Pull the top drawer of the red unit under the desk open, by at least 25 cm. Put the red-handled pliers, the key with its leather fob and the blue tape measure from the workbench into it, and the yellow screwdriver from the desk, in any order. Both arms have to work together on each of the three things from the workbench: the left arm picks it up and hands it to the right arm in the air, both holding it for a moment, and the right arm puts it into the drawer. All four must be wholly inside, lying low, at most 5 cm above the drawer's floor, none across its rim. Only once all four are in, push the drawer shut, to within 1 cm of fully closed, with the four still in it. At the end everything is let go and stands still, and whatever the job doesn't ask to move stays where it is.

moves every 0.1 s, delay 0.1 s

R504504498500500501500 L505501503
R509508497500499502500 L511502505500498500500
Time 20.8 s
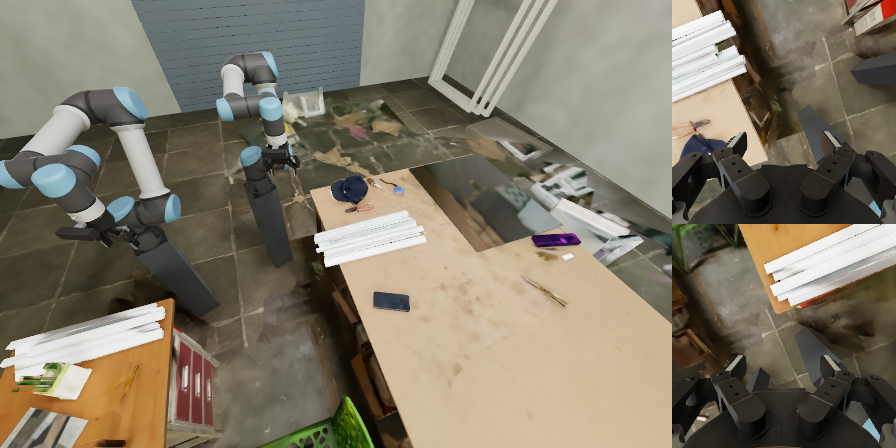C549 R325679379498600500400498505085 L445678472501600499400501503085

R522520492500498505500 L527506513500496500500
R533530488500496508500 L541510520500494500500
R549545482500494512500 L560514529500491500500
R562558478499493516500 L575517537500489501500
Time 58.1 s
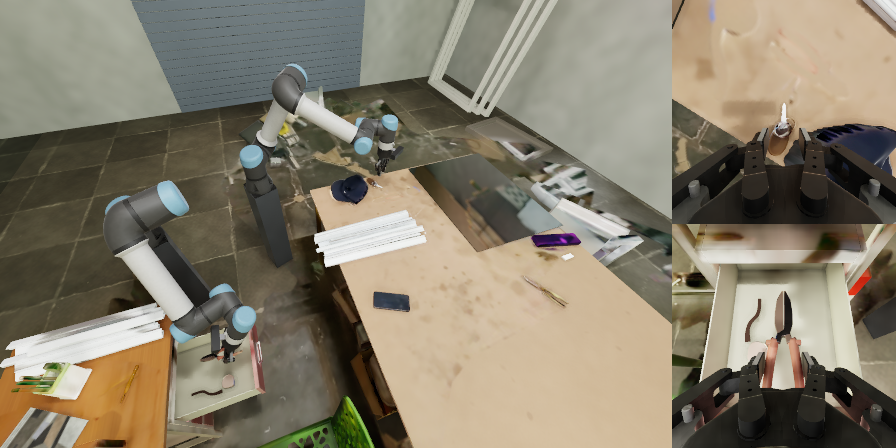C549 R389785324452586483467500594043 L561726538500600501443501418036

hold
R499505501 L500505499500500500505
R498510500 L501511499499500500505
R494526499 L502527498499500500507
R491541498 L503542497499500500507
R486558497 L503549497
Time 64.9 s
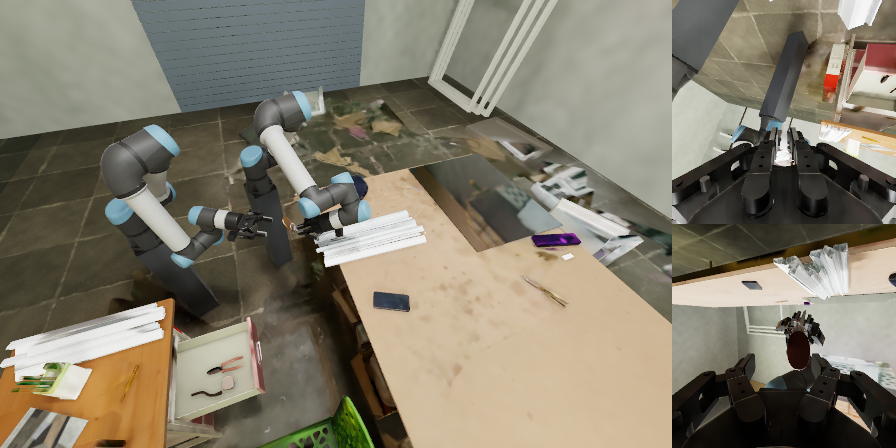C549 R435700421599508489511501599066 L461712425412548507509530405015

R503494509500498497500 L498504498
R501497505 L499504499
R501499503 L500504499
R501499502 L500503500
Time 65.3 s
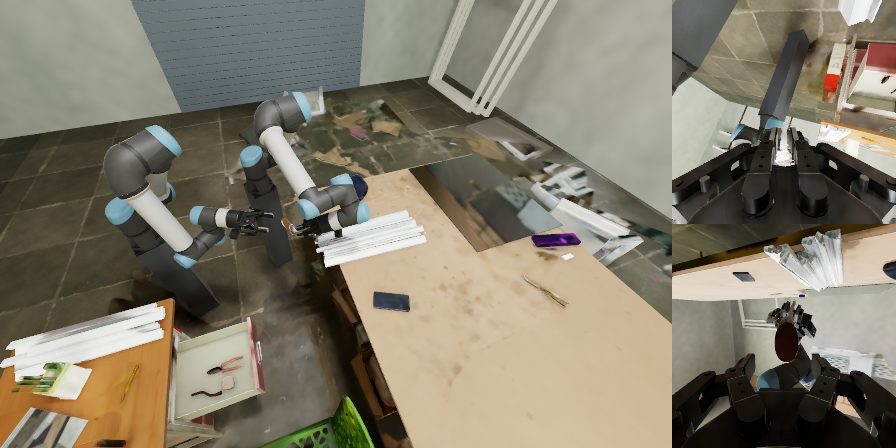C549 R435697423599505491509500600066 L460713424412547507509531406015

L500502500
hold
hold
hold
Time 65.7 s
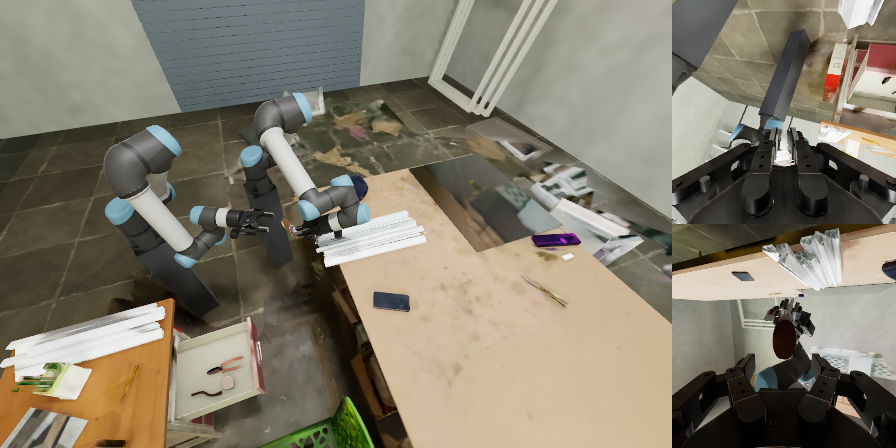C549 R436697424600505491509500600066 L460713424412547507509532406015

hold
R504502499500500499500
R509503499500500498500
R520505499499500496500
R529507499499500495500
R536506498499500496494
R540505497500500497494
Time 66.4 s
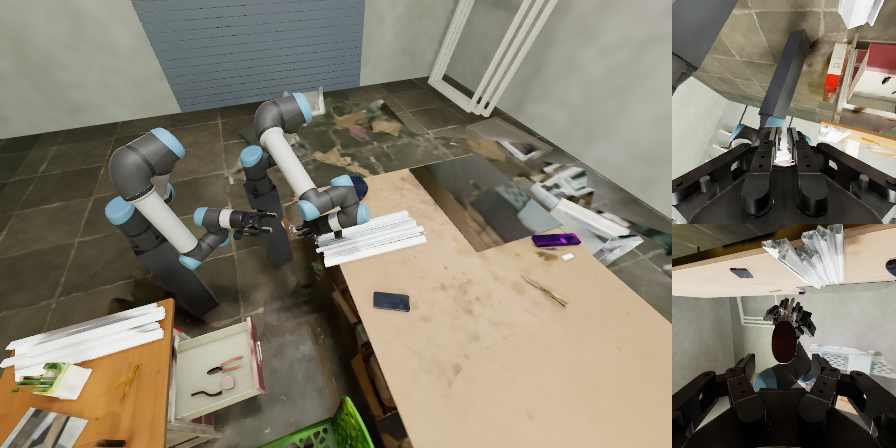C549 R440698423600502492508501600066 L460713424412547507509532406015

R536504497500500498492
R532503497
R522502498500501500488
R514502499500501500490
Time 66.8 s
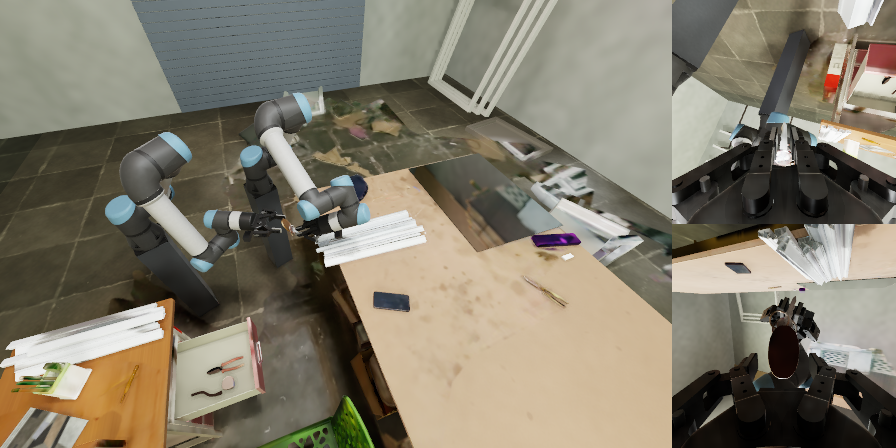C549 R448699423600500491509501600059 L460714424412547507509532406015

R507502500500500500460
R504502500500500500460
R502502500500500500460
R501502500500500500460
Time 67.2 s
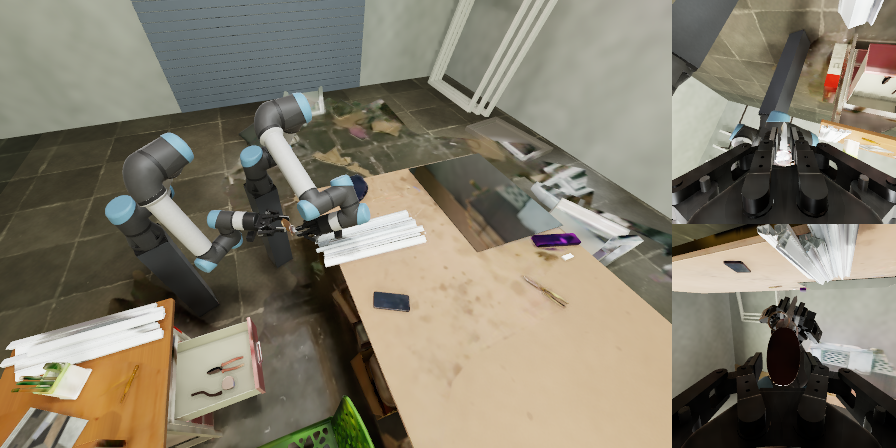C549 R451699423600499491509501600043 L460713424412547507509532406015

R500502500501500500463
R500502500501500500464
R500502500501500500464
R500502500500500501464
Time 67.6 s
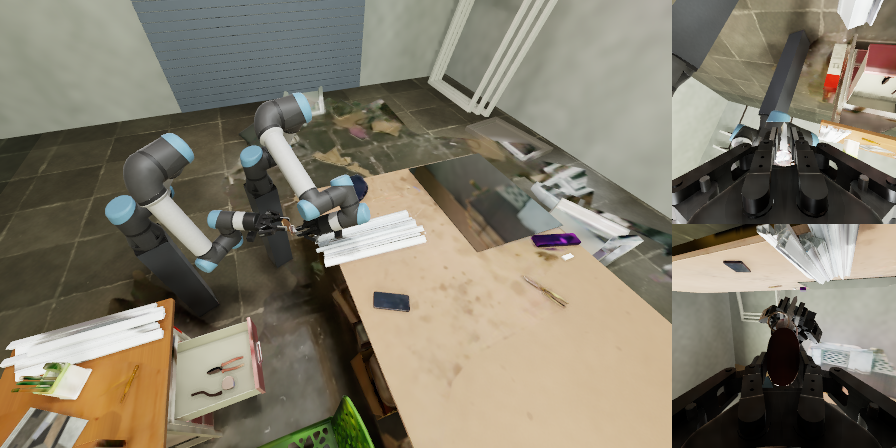C549 R451699423600499491509501600036 L460713424412547507509532406015

hold
hold
hold
hold
hold
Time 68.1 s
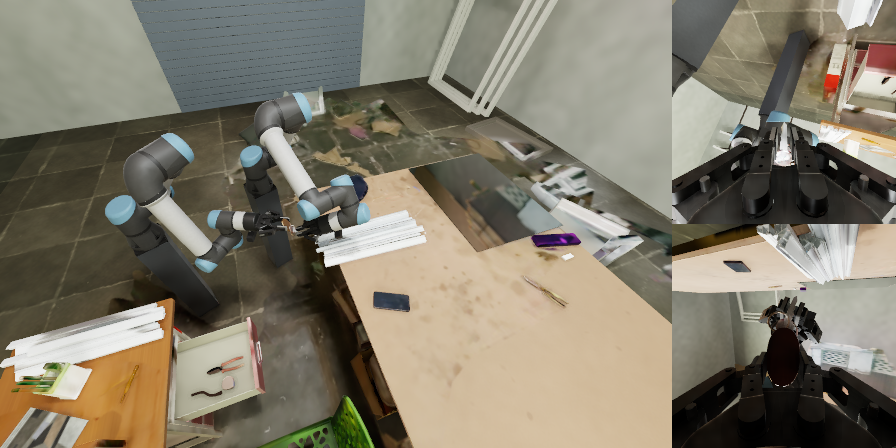C549 R451699423600499491509501600036 L460714424412547507509532406015

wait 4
L500499500500500500522
L500499500500500500522
L500499500500500500522
L500499500500500500522
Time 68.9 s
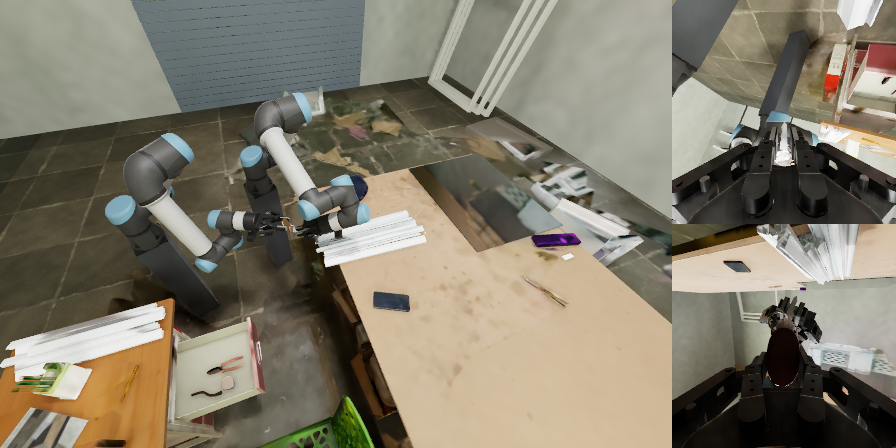C549 R451699423600499491509501600036 L460714424412547507509532406017

R492502500 L505497499500500501524
R485501501 L511494499500500501509
R468508494 L527486497500500500524
R453514487 L542479496500500500524
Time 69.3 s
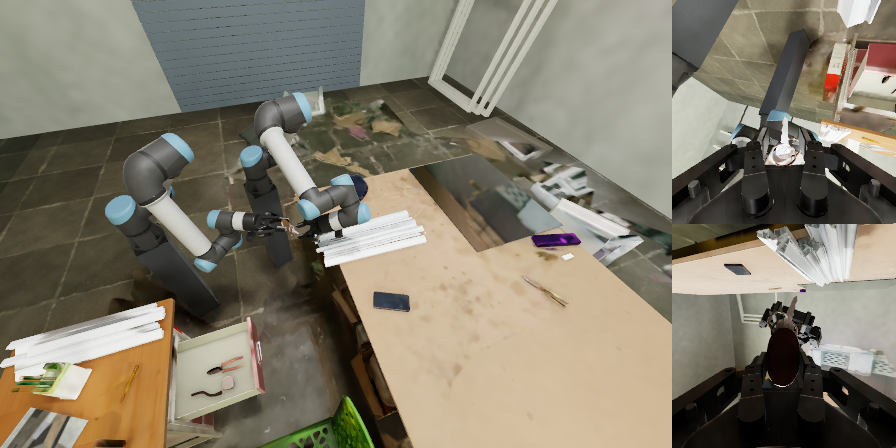C549 R450700423600500491509501600036 L461712424412547507509531405039

R452523476498506510490 L555474495500500500538
R454530468495512521490 L563471495500500500536
R454545453493517533490 L556475496500500500531
R453556440491520542490 L547480497501500500524
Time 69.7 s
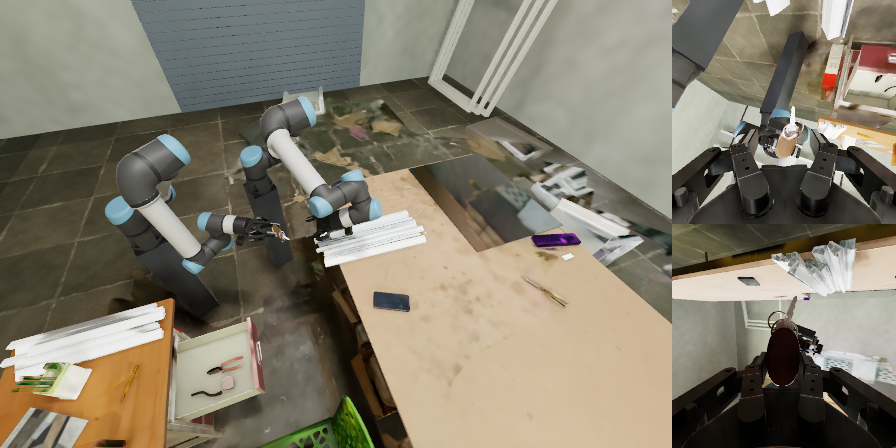C549 R440706418599508487513503599036 L472706423412547507509531405066

R449567430491520549490 L532489498501500500513
R446574424491520553490 L520495499501500501506
R443578421492516556490 L511500500
R442579419493512558490 L506503500
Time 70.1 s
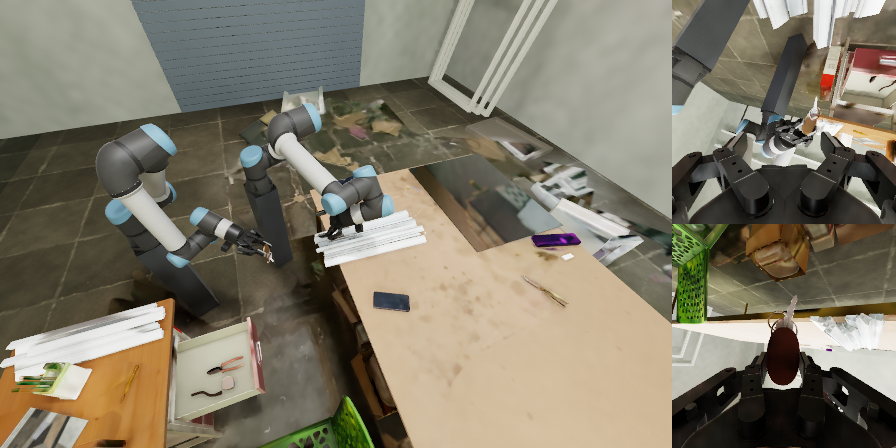C549 R428724400582547467526520594036 L481701422412547507509531405085

R441579419495507560490 L504504500
R441578419497504561490 L503505500
R441577419500500561490 L502505500
R442575419502498561490 L501504500
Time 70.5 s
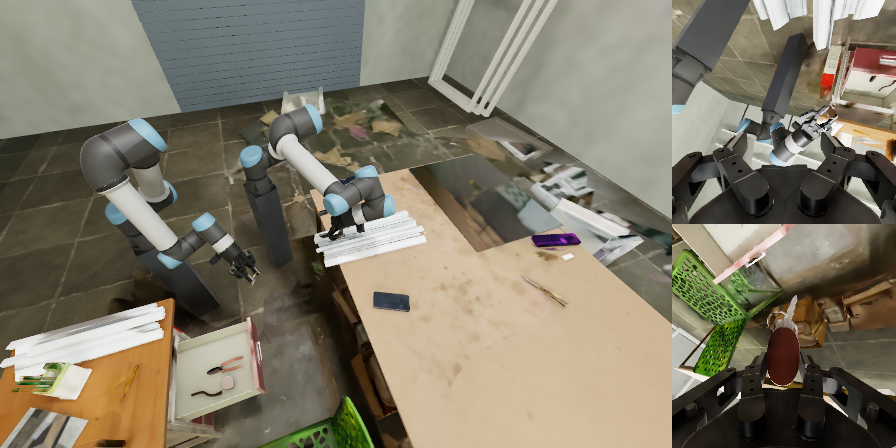C549 R416742383552575461520534592036 L482701422412547507509531405085

R442574419506494561490 L501502500
R442575419510491561490
R446570426515488562490
R450564432520485562490
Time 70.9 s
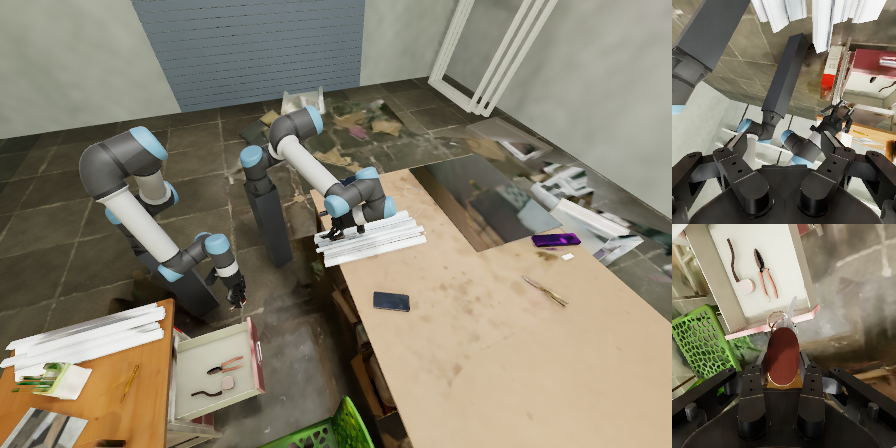C549 R401763361504594466494534594036 L482702422412546507509532406085

R456557443522484558490
R461551451523484553490
R463556455517488538490
R464562456512492525490
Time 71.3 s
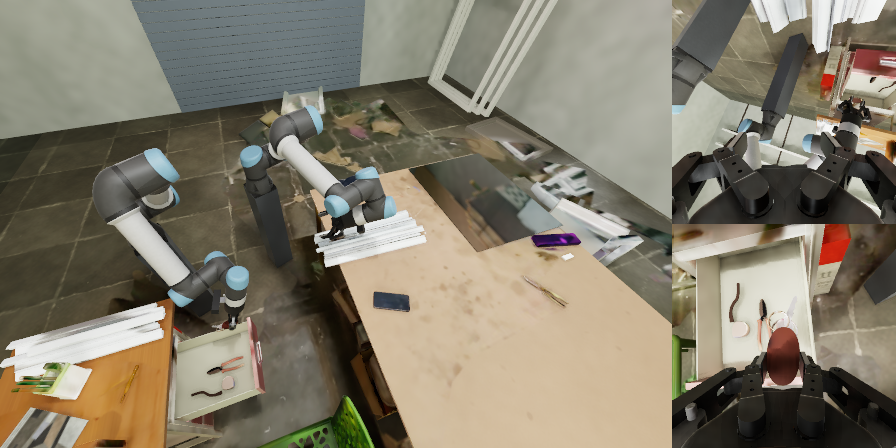C549 R392776349466592478473513595036 L482702422412546507509532406085

R464572461507496513490
R465581466503498506490
R466587475
R468591483
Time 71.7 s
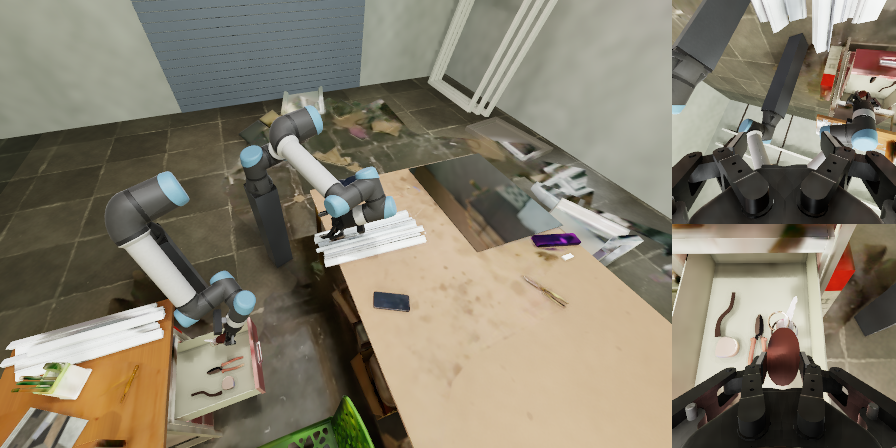C549 R384792340453587483467500594036 L482702422412546507509532406085

R472586489
R475579493
R480566494
R484555495
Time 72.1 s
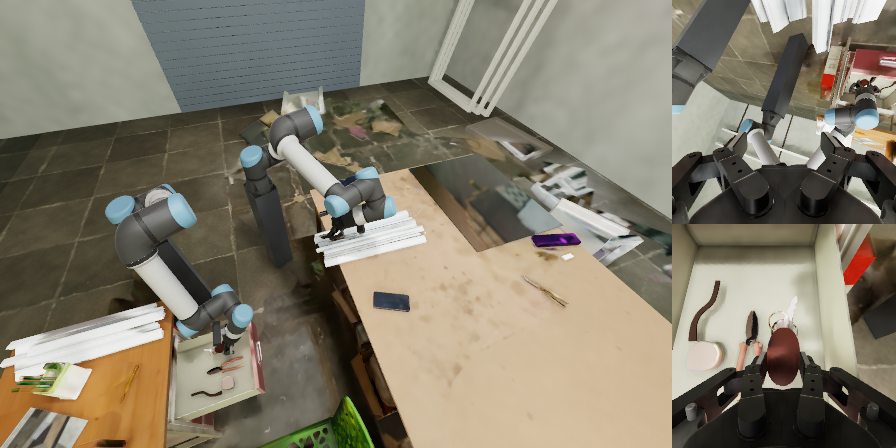C549 R377813337452586483467500594036 L482702422412546507509532406085

R487544495
R490536496
R493524496
R496515497
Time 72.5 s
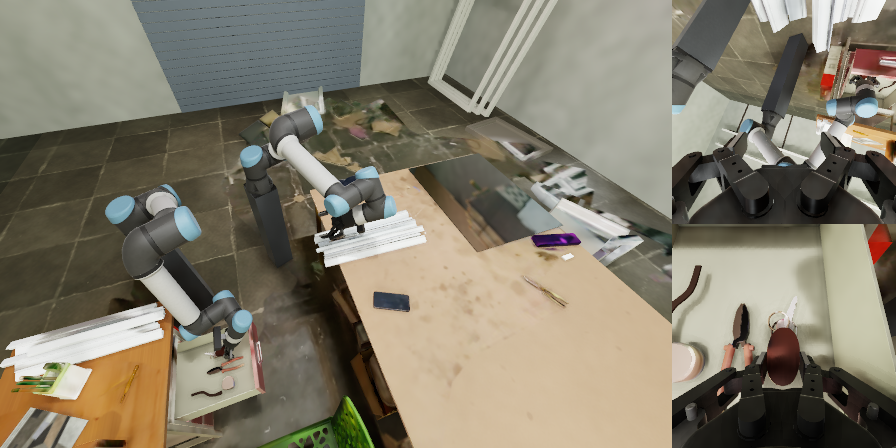C549 R373825336452586483467500594036 L482702422412546507509532406085

R498508497500501500514
R499504497500501500513
R499502497500501500513
R499501498499501500513
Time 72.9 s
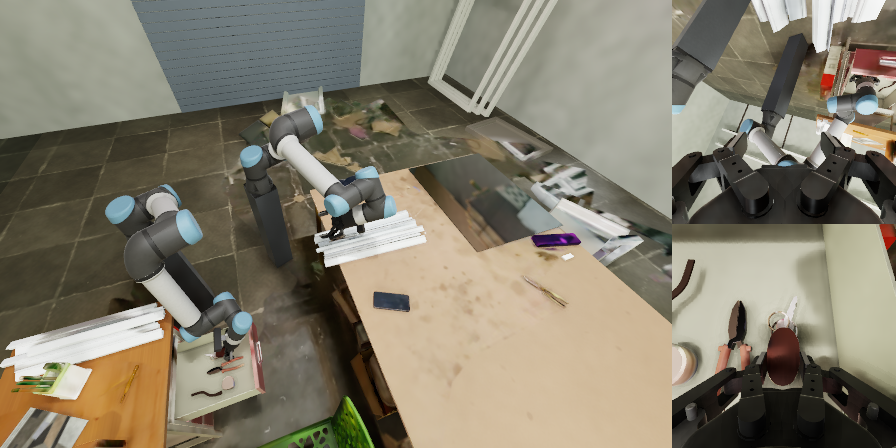C549 R373827336452586484467500594036 L482702422412546507509532406085

R499501499499500500513
hold
hold
hold
